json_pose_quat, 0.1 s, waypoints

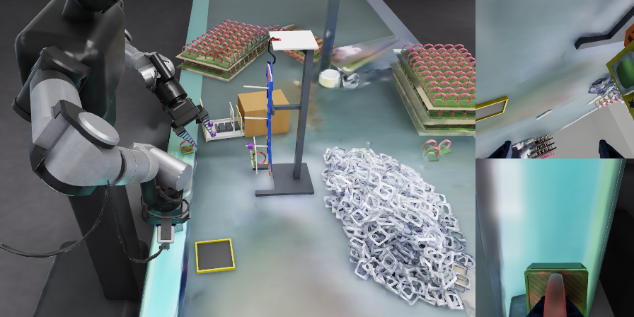R 196 -251 73, -8 11 -99, -99 -8 7, 12. L 292 70 146, 56 -56 -61, 83 40 39, 60. Camera 384 -1032 962, 1 78 -63, 100 -2 -1
{"right": {"position": [0.196, -0.251, 0.073], "rotation": [0.015, -0.733, 0.676, 0.068], "gripper": 0.012}, "left": {"position": [0.292, 0.070, 0.146], "rotation": [0.439, 0.544, 0.713, -0.059], "gripper": 0.060}}

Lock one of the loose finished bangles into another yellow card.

{"right": {"position": [0.204, -0.204, 0.084], "rotation": [0.034, -0.678, 0.725, 0.116], "gripper": 0.000}, "left": {"position": [0.292, 0.070, 0.147], "rotation": [0.440, 0.542, 0.713, -0.058], "gripper": 0.061}}
